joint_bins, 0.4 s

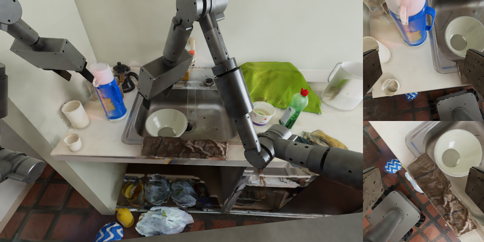R joints 165 -117 -79 -82 8 119 -4, 535 34 314, 30 30 -91, 70 -71 0, 78. L joints 28 96 -93 -99 -18 123 -21, 645 299 343, 47 -13 -87, -25 -97 0, 78. Torso joints 403. Base. Head -6 45. Camera 84 -7 657, 70 -6 -71, -10 -100 -1

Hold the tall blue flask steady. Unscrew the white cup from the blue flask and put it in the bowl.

128 128 128 128 128 128 128 255 128 128 128 128 128 128 128 255 128 144 125 129 128 128
